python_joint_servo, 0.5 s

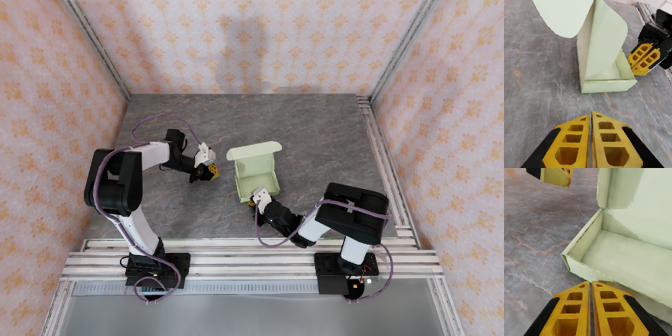R joints 64 103 18 56 18 10, 210 -1 26, 65 60 -47, 68 -74 -1, 0. L joints -3 106 58 -35 58 70, 304 131 73, -2 -84 -54, -98 -8 18, 0. Camera -111 2 851, 49 0 -87, 0 -100 0
right.servo_j([1.110, 1.803, 0.320, 0.974, 0.317, 0.178])
right.gripper.move(0.000)
left.servo_j([-0.049, 1.844, 1.010, -0.609, 1.006, 1.219])
left.gripper.move(0.000)

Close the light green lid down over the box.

left.servo_j([-0.020, 1.890, 0.978, -0.368, 1.187, 0.709])
